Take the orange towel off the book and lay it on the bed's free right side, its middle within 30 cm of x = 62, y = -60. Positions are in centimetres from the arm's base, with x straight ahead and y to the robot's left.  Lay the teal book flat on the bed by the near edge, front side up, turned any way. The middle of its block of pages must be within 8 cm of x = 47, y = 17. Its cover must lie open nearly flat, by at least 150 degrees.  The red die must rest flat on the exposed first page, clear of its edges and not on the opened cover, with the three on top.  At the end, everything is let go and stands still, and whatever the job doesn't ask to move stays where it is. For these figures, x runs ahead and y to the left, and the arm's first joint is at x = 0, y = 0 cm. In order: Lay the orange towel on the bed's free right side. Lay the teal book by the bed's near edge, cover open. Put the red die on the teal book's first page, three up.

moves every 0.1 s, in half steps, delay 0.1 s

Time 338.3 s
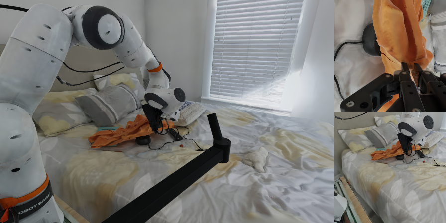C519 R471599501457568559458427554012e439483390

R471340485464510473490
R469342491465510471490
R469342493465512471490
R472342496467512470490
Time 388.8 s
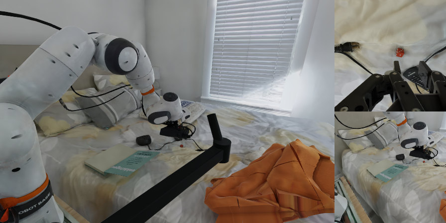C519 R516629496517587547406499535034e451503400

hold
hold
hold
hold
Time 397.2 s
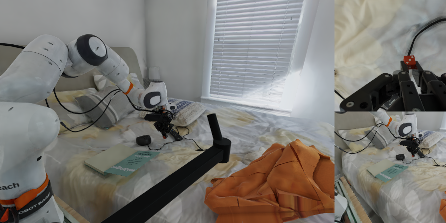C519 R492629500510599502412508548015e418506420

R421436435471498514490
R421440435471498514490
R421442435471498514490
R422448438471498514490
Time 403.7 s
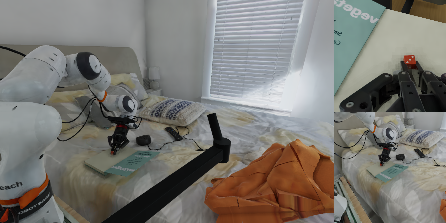C519 R424635463480561424403499525015e407519427

hold
hold
hold
R501498498498500501534
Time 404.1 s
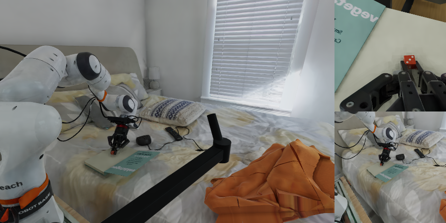C519 R424635463480562424403499525015e407520427

R501498498498500501535
R501498498498500501533
R501498498498500501524
R501498498500500500514
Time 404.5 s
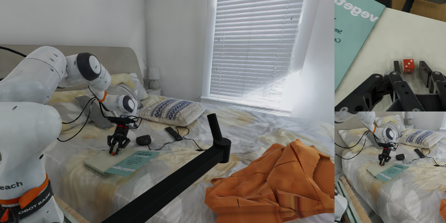C519 R424635463480561423403499525044e407520427

R501496498500500500505
hold
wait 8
R502478507
R504460516504500499500
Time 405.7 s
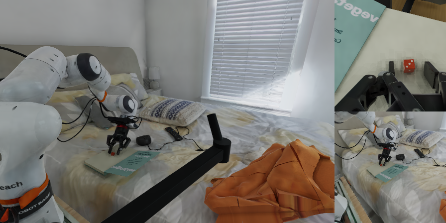C519 R424635463480561423403499525049e407519427

R505438524513500498500
R506424529523500494500
R505414526529500492500
R503412520536500492500
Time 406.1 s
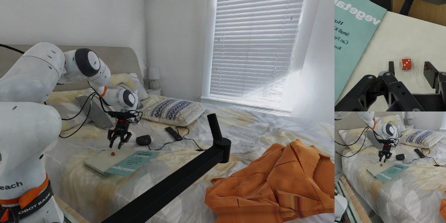C519 R426625469481567428403499524049e406512424

R499410512538500490500
R494410507543500489500
R491438495531500492500
R490466485520502495500
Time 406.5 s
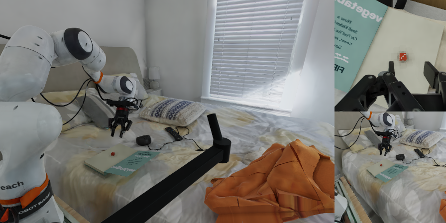C519 R427611474485580442403499524049e405498417

R491494481509502496500
R494514484505502497500
R497520489
R497516495
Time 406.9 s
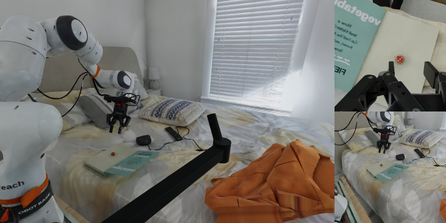C519 R427610471484581444403498524049e404492413

R497508497
hold
R499496502
R499494502
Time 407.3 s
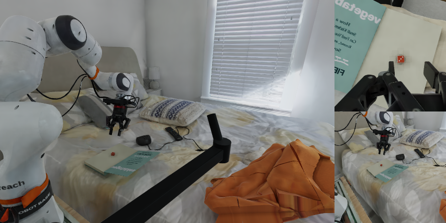C519 R426611471485582445403499524049e403491412

R502496501
hold
hold
hold
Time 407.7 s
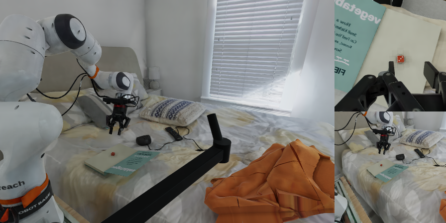C519 R426610471485583445403499525049e403491412

hold
hold
hold
hold
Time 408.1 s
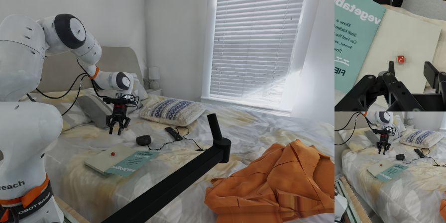C519 R426611471485582445403499525049e403491412

hold
hold
hold
hold
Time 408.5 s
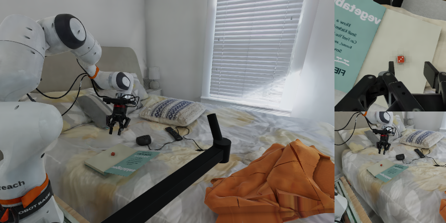C519 R426611471485582445403499525049e403491412

hold
hold
hold
hold
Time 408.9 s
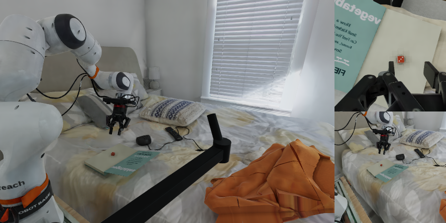C519 R426611471485582445403499525049e403491412

done
